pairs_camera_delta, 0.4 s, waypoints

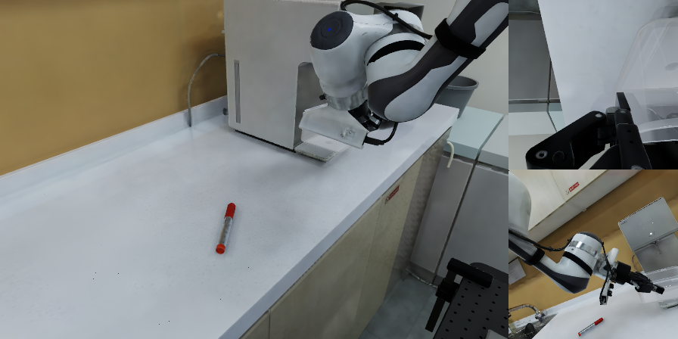R 243 -92 849, 36 36 86, -79 -37 49, 5. Camera 467, 0 -86 -51

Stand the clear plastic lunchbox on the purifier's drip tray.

position x=+6 y=-2 z=+7 rotation rx=+1.4 ry=+2.1 rz=+0.1 grip=-5
